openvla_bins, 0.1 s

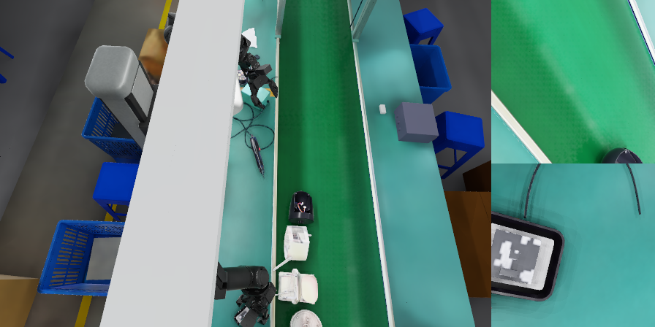R 12 671 1182, -25 68 69, -81 -54 23, 91. L 129 -299 1353, 51 73 46, -69 66 -28, 92. Camera 1368, 0 -39 -92

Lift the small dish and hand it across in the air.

127 128 128 128 128 128 249 128 128 128 128 128 128 255
